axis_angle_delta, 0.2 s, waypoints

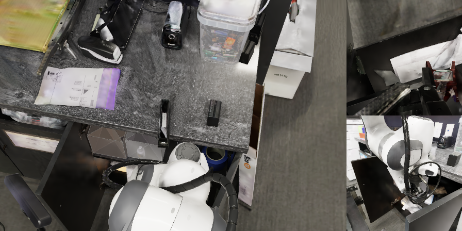R 586 1 -140, 12 14 -98, 23 96 17, 25. Camera 87 -118 1139, 51 13 -85, 25 -97 1

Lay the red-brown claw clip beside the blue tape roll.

position: 3.9 -0.7 -10.9; rotation: -0.31 -0.93 0.18 0.5; gripper: 0.0
